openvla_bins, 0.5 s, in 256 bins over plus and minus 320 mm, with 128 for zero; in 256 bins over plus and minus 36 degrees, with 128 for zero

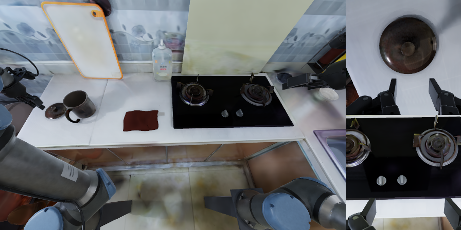R 433 -98 469, -5 4 100, 100 0 5, 87. L -700 -44 688, -4 52 85, 97 22 -9, 44. Camera 697, 4 -52 -85

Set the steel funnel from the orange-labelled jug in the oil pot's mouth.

128 128 128 128 128 128 254 123 147 86 128 128 128 127
